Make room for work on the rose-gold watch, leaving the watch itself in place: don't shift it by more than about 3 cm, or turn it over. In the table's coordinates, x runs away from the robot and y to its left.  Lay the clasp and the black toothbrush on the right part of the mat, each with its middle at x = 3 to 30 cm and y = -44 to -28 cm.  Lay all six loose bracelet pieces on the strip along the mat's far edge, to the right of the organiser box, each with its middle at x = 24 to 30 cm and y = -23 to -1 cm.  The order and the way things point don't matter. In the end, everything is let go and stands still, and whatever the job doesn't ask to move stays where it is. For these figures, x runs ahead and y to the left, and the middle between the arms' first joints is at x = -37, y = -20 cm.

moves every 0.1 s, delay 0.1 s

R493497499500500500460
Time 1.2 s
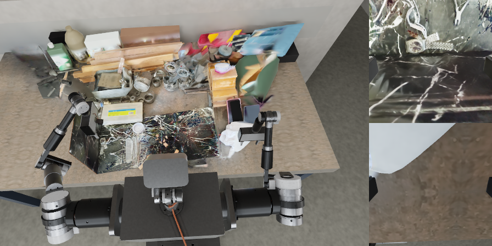C561 R588801377502600498600498503082e601787316 L374771389499600498509498400082e329745334

R489494499500501500460
R475490499500499500474
R465487499501497499486
R457488499501487500495
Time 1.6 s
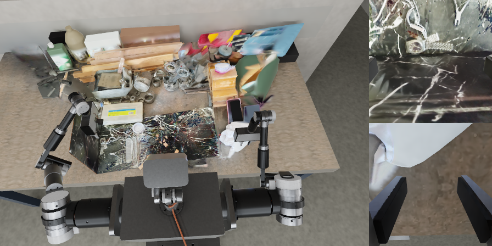C561 R580799375502600497600498505036e596787318 L374771389499600498509498400082e329745334

R453491498501478500500
R452496499501472500500
R452501500500468500500
R452504500500465500500
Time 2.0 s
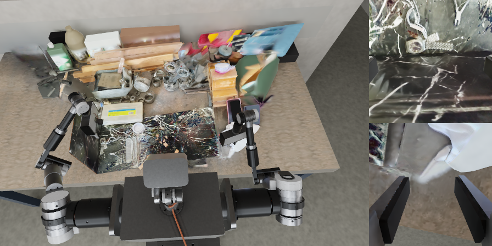C561 R559796373502600499592498540033e588786323 L374771389499600498509498400082e329745334

R452505500501462500500
R452505500501459500500e496493516
R453505500500458500500e496491519
R454505501500457500500
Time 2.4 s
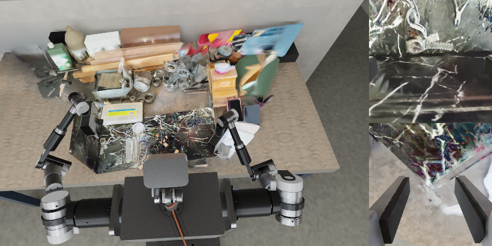C561 R537798371501600500552499585033e584783328 L374771389499600498509498400082e329745334

R453504501500457500500
R453504501500458500500
R452505501500458500500
R452505501500460500500
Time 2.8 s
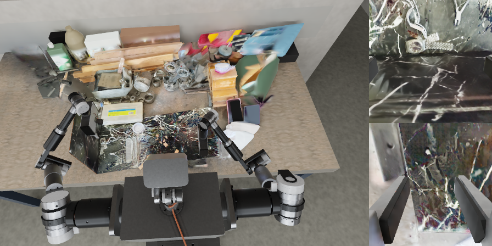C561 R516801370500600500488500599033e578779336 L374771389499600498509498400082e329745334

R452504501500462500500
R452504501500465500500
R452505501501467500500
R456506501501472499500
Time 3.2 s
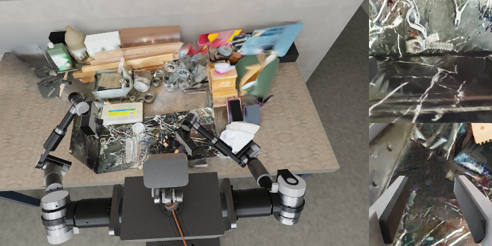C561 R495803368499600500436500577033e568772343 L374771389499600498509498400082e329745334

R459507501500476499500
R473509502500487500500
R488511502
R497507502
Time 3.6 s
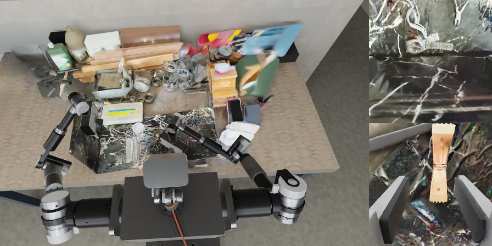C561 R480807367499600500417500556033e558767346 L374771389499600498509498400082e329745334

R501502502
R502500503
R502500503
R502500503
R502500501
R501500501
hold
R498508501500502500500
R496517501500504500500
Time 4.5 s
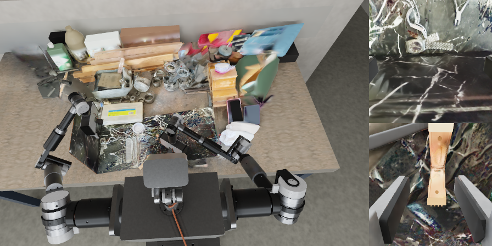C561 R479809368500600500417500556033e558768345 L374771389499600498509498400082e329745334

R498521500
R500522500
R500513500
R500503499
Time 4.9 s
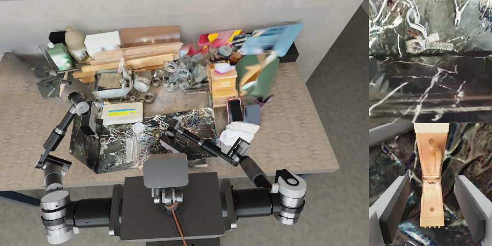C561 R478816368499600500419500559033e558770343 L374771389499600498509498400082e329745334

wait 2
R501501500
R501503500
R500503500
R500503500
R500502500
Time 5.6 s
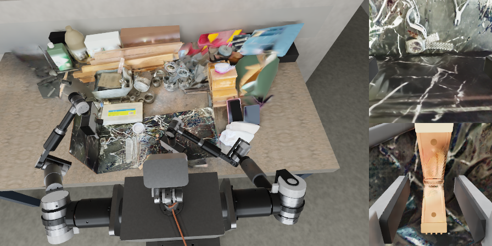C561 R478818368499600500419500559033e559770342 L374771389499600498509498400082e329745334

R500502500
R500503500
R501503500
R500500500
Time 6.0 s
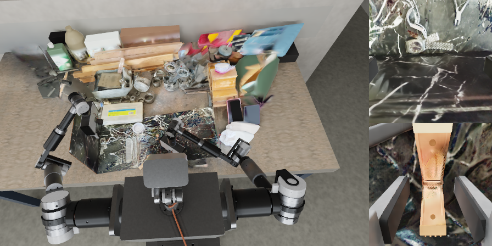C561 R478818368499600500419499559033e559770342 L374771389499600498509498400082e329745334

R500500500
R501500500
R501499500
hold
R500500500500500500467
R500500500500500500467
R500500500500500500486
R500500500500500500486
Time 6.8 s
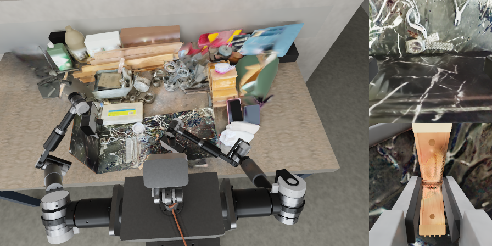C561 R478818368499600500419499559014e559770343 L374771389499600498509498400082e329745334

R500500500500500500486
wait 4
R501488501
R502476502500502500490
R517474519502507500490
R533477535503511499490
R544487545503514498490
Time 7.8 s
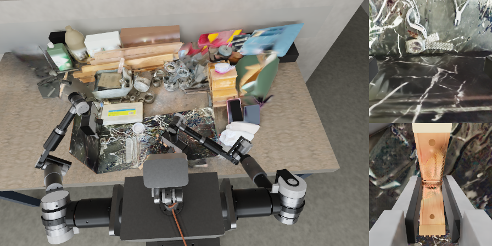C561 R483810373500600501423500564014e561768345 L374771389499600498509498400082e329745334

R547496548502515498490
R548503547502515498490
R547506546502515498490e519500503
R530515529501510498490e509506495
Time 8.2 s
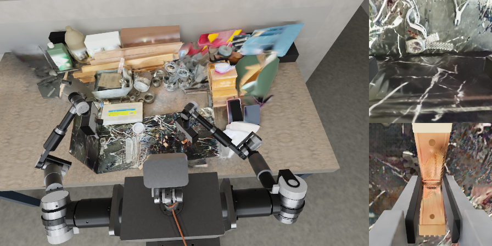C561 R501809394504600504439499579014e571766350 L374771389499600498509498400082e329745334

R512522512501506499490
R504518503
R502509500
R500503499500500500516
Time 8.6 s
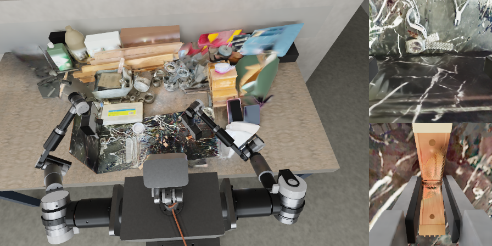C561 R506815400505600506445498584014e573768349 L374771389499600498509498400082e329745334

R500501499500500500516
R500500500500500500507
hold
hold
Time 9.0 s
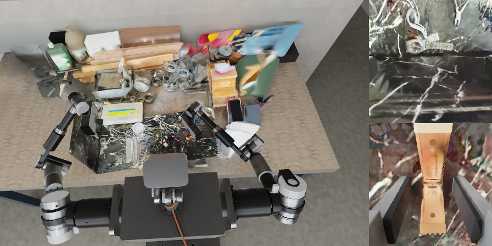C561 R507816399505600505445498584030e573768349 L374771389499600498509498400082e329745334

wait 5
R500490500
R500479500
R492469488500507501504
R484464474499513501500
R473478460499520502500
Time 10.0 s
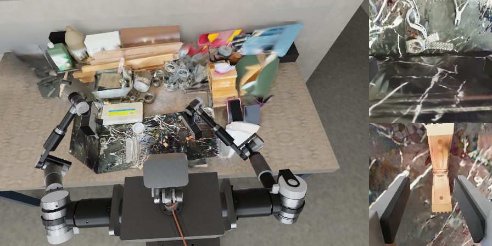C561 R506807395506600504452499588033e570767348 L374771389499600498509498400082e329745334

R467493451499526503500e466520471
R465500445499529503500e464523464
R465500445499531504500
R467501446499528504500
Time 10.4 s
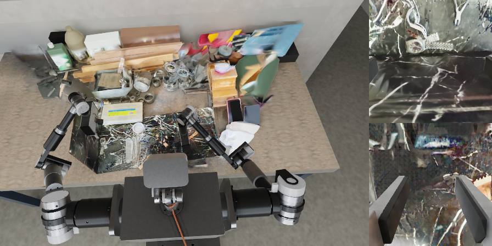C561 R494802375504600501492499600034e558773338 L374771389499600498509498400082e329745334

R468502448499526503500
R476506463499517502500
R485509476499510502500e496506487
R494506489500505500500e503503498
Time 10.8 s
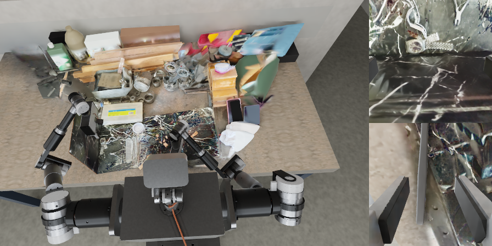C561 R483804357500600500524500597034e548779324 L374771389499600498509498400082e329745334

R500502498
hold
hold
R500512500500503501500
R499524500500506501500
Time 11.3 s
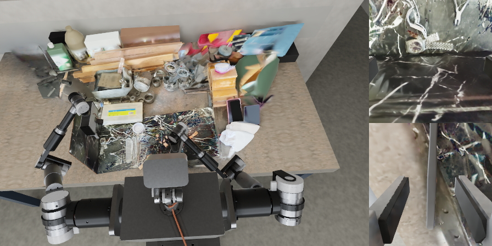C561 R482805355499600500528500596034e549779323 L374771389499600498509498400082e329745334

R501529498499504499500
R501529499e513506498
R501519499e512503503
R502510500
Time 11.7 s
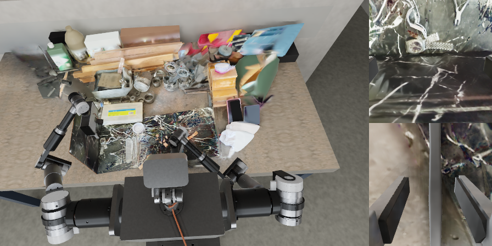C561 R482816355500600499532501595034e552782320 L374771389499600498509498400082e329745334

R501504501500500500466
R501501500500500500466
R500500500500500500490
R500501500500500500490e504499504
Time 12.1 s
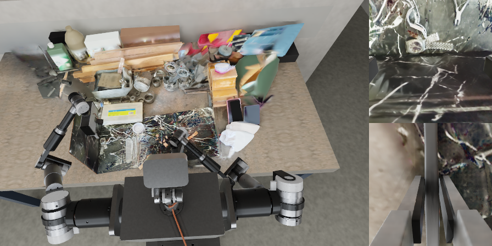C561 R482818355500600500532501595010e554782321 L374771389499600498509498400082e329745334

R500500500500500500490e504499504
hold
hold
hold
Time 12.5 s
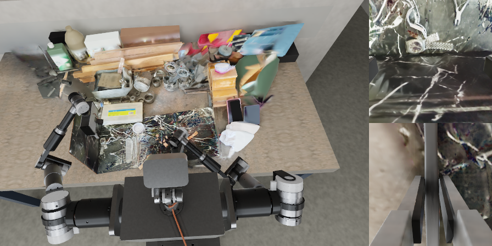C561 R482818355499600499532501595010e555782322 L374771389499600498509498400082e329745334

hold
R501488501
R502475502500499500490
R521474517501495499490
R539478532502491498490
R551488542502489498490e543490532
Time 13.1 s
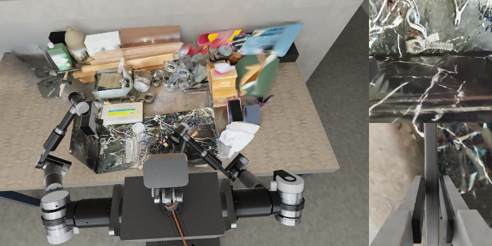C561 R488810359501600500526500597010e557780328 L374771389499600498509498400082e329745334

R554496543502488498490e548491528
R557503543503490497490
R554507541503490497490
R535516527501493498490
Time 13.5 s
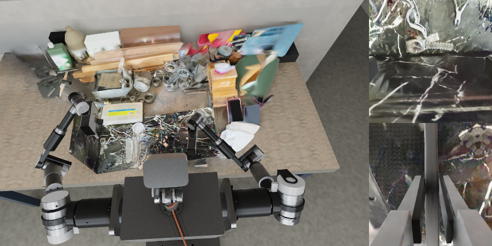C561 R509809378504600504509496600010e574777338 L374771389499600498509498400082e329745334

R517523513501497499490
R506517502
R502509499
R500504500499500500516
